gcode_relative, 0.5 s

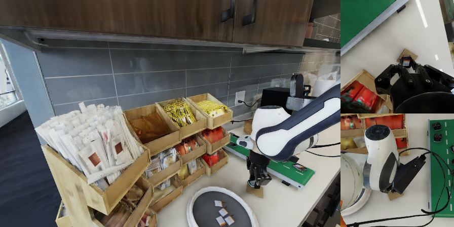R 379 -55 36, 0 0 -100, -83 56 0, 36. Camera 167 491 528, 81 -49 -32, -53 -85 -4

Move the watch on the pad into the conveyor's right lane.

G91 G1 X47.1 Y-90.6 Z23.2 A0.0 B-0.1 C-12.6 S0.1
